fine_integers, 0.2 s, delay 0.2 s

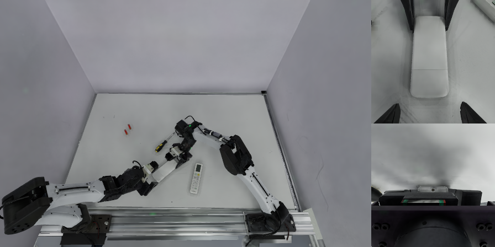R 282 32 15, -50 56 -67, -74 -68 -1, 54. L 187 136 47, 44 -48 -76, -73 -68 1, 69. Camera -116 -25 964, 56 -1 -83, -1 -100 0
28182,3207,1520,-23757,10361,10554,5364,18705,13596,4712,24804,-10799,9112,6947

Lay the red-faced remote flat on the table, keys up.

27632,2834,4380,-23527,11159,11251,1275,18516,14491,7027,25136,-11338,9060,7002
